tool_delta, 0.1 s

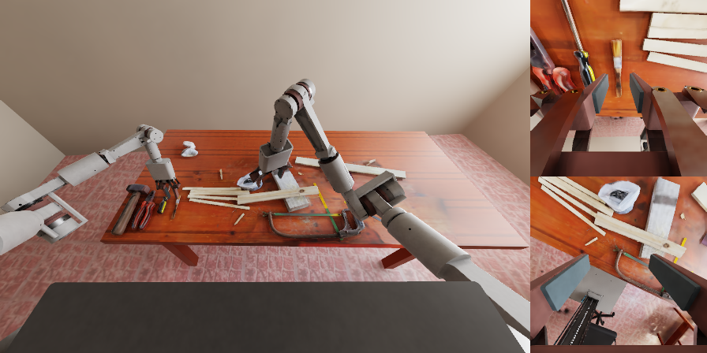R 13 499 399, -9 98 19, 89 0 45, 77. L -433 701 472, 1 97 -23, 100 0 5, 31. Base. Camera 768, 0 77 64, 100 0 0

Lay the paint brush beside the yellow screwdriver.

done
